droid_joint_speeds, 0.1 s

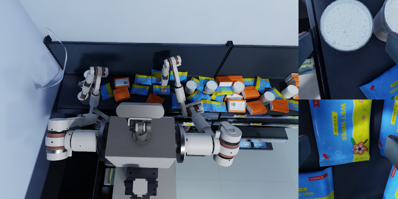R joints 146 -101 -106 -81 5 131 -67, 504 -124 51, 12 -2 -99, 99 -2 12, 78. L joints -117 -99 119 -125 46 154 -67, 393 416 118, 8 42 -91, 98 -18 0, 77. Camera -198 -33 1171, 47 1 -88, 3 -100 0

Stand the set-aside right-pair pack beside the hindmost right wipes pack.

[0.23, -0.02, -0.03, 0.56, 0.25, -0.01, 0.17, 0.00, 0.00, 0.00, 0.00, 0.00, 0.00, 0.00, 0.00, 0.00]
